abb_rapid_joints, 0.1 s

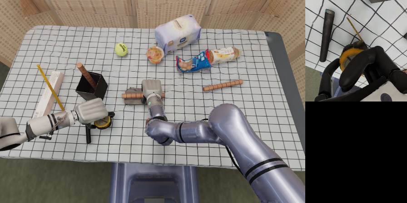R joints 84 -120 22 -58 2 61 -34, 448 58 34, 0 51 -86, 100 1 0, 44, tips -8 87 125, -20 125 145, -22 77 84, -37 81 73, -51 82 59. L joints -50 -75 22 -72 106 64 -3, 314 227 60, -22 -14 -97, 55 -83 0, 72, tips -1 77 137, 14 141 149, 16 79 82, 31 83 70, 47 86 60. Camera 142 7 739, 36 1 -93, 1 -100 -1
T_ROB_R: MoveAbsJ [84.4,-120.4,21.6,-57.9,1.5,60.7,-34.1], vmax, fine, tool0;
T_ROB_R: g_MoveTo 43.6;
T_ROB_R: Set_thumb [-8.5,87.1,125.0];
T_ROB_R: Set_index [-20.2,124.9,145.2];
T_ROB_R: Set_middle [-21.6,76.9,84.5];
T_ROB_R: Set_ring [-37.2,81.5,73.1];
T_ROB_R: Set_little [-51.0,81.7,58.8];
T_ROB_L: MoveAbsJ [-50.0,-75.4,22.4,-72.0,105.6,63.7,-3.2], vmax, fine, tool0;
T_ROB_L: g_MoveTo 72.1;
T_ROB_L: Set_thumb [-1.0,76.6,137.0];
T_ROB_L: Set_index [14.0,141.2,149.3];
T_ROB_L: Set_middle [16.0,79.3,81.7];
T_ROB_L: Set_ring [31.4,83.4,70.3];
T_ROB_L: Set_little [47.1,86.4,59.8];

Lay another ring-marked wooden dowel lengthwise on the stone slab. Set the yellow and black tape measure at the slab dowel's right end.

T_ROB_R: MoveAbsJ [84.4,-120.4,21.5,-57.9,1.5,60.7,-34.1], vmax, fine, tool0;
T_ROB_R: g_MoveTo 49.9;
T_ROB_R: Set_thumb [-8.3,87.8,124.1];
T_ROB_R: Set_index [-20.2,124.6,145.2];
T_ROB_L: g_MoveTo 27.2;
T_ROB_L: Set_thumb [-1.0,76.5,137.1];
T_ROB_L: Set_index [14.0,140.9,149.3];
